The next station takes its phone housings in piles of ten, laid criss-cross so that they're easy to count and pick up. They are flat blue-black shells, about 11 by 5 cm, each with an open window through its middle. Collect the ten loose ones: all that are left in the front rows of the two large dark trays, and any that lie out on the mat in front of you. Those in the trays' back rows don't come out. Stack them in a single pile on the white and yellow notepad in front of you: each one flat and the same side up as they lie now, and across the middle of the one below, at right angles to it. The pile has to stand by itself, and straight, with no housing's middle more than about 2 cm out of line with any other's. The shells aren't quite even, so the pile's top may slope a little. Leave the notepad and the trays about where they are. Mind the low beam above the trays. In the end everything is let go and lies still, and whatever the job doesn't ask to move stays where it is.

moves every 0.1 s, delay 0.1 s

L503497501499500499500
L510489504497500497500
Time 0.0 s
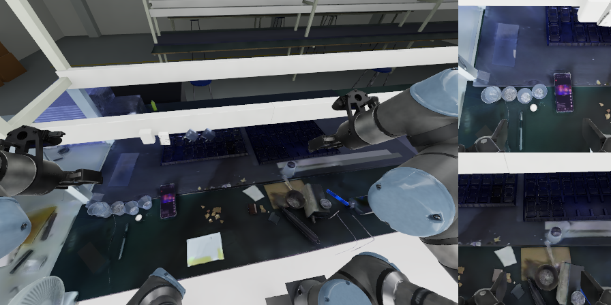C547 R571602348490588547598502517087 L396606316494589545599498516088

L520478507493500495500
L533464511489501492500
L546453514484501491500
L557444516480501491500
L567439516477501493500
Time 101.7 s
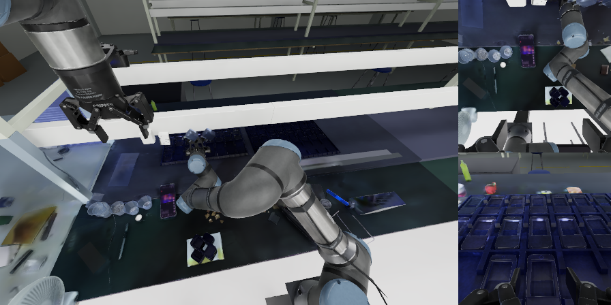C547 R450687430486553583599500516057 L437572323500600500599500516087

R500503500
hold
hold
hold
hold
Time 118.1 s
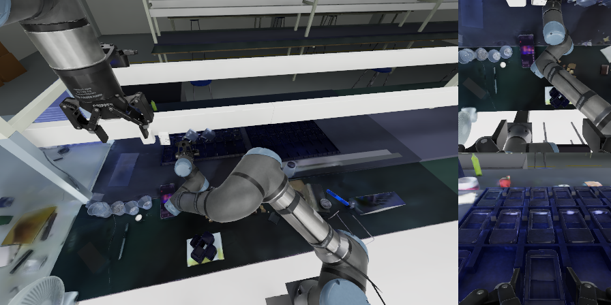C547 R433695431486553583599500517057 L437572323500600500599500516087

R500502501500500500462
R500501501500500500462
hold
R500497501500500500473
R500495500500500500474
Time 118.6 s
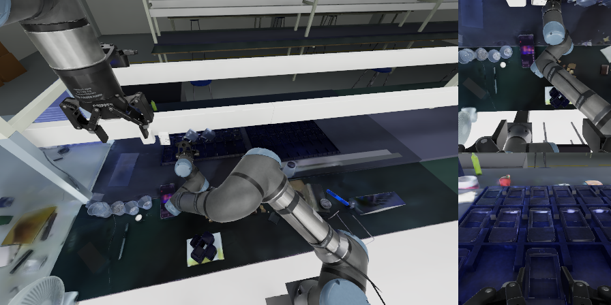C547 R433696431486553583599500517045 L437572323500600500599500516087

R500490500500500500474
R500484500
R501479497
R501477494
R501481494
R501486495
R500491496
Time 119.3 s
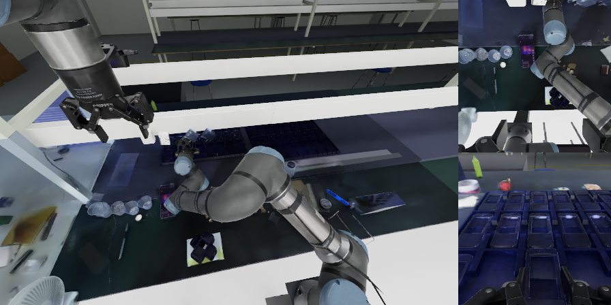C547 R433691430486553583599500517045 L437572323500600500599500516087

R500494498
R500495499
R500496499
R500496499
R500498499
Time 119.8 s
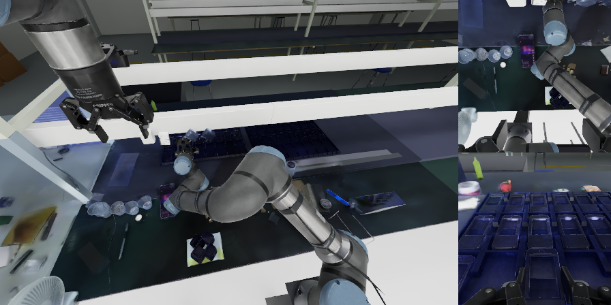C547 R434690430486553583599500517045 L437572323500600500599500516087

hold
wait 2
R498500497
R495501487500497500490
R489501471500494500490
R484500452499489500490
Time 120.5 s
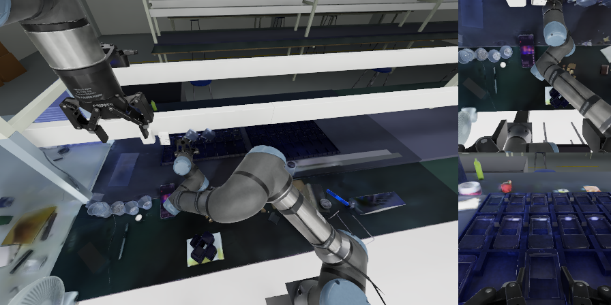C547 R433689428485553583598500518045 L437572323500600500599500516087

R479500430499484500490
R477499410498480500490
R478498391498476500490
R483497374498472499490
R489497399499478500490
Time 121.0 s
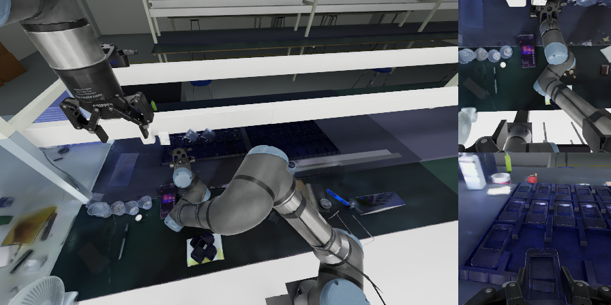C547 R427689406471554579594500534045 L437572323500600500599500516087

R496496390499475500490
R505494381499473500490
R515491365499469500490
R515492391500475500490
R525490385500473500490
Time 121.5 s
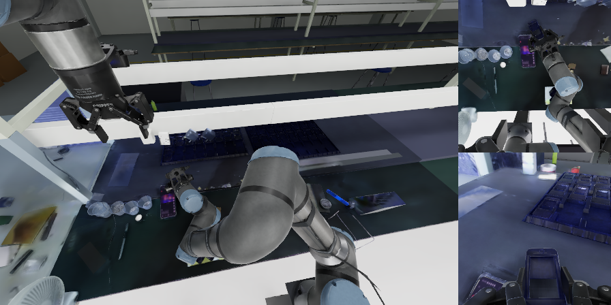C547 R427687367449556566579501561045 L437572323500600500599500516087

R535489382500472500490
R547486373500469500490
R540488400500475500490
R549487400501474501490
R556485404501474501490
